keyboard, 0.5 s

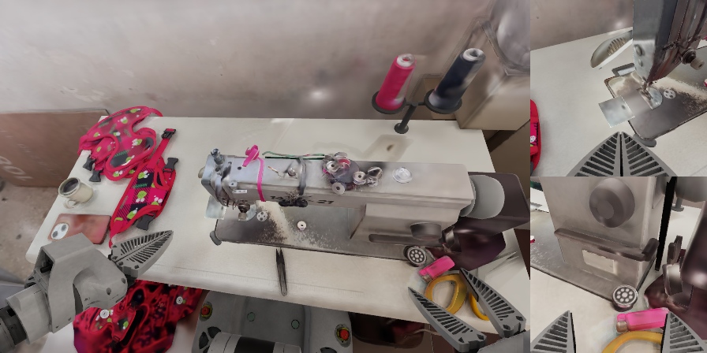R 256 545 30, -23 63 74, 95 0 30, 96. L -277 483 125, 42 67 62, 83 0 -56, 0. Camera 594, -12 88 46, 99 14 0

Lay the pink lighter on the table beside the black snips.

R> d18 f2
